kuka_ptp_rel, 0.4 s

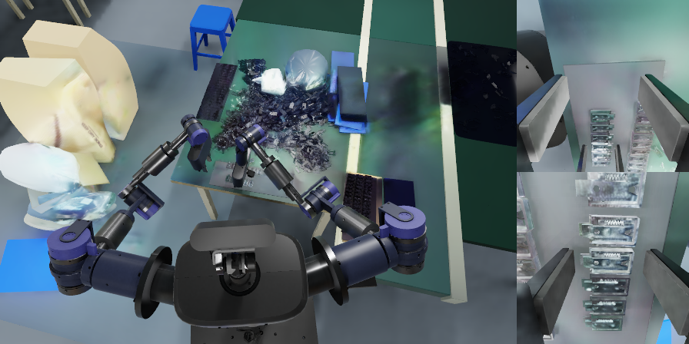R joints 146 -103 -106 -54 10 107 146, 469 14 19, 2 6 -100, -96 29 0, 48. L joints 34 85 -49 -76 -44 113 -133, 520 164 90, -2 -5 -100, 96 -29 -1, 48. Camera -179 -49 1296, 47 -1 -88, -6 -100 -2

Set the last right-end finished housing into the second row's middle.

R: PTP_REL {A1 -0.22, A2 1.46, A3 0.84, A4 -7.59, A5 0.60, A6 6.97, A7 -0.18}
R: GRIP(48.1)
L: GRIP(48.0)
